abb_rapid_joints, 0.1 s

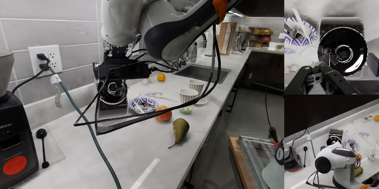R joints 3 4 2 -123 -48 134 95, 612 -43 207, 31 -50 -81, 85 53 -1, 67. Camera 363 493 413, 23 -89 -40, -96 -27 3
MoveAbsJ [2.8,3.8,2.2,-123.4,-47.5,134.1,95.4], vmax, fine, tool0;
g_MoveTo 66.7;

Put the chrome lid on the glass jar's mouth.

MoveAbsJ [2.7,3.4,2.0,-123.8,-47.5,134.8,95.1], vmax, fine, tool0;
g_MoveTo 66.1;
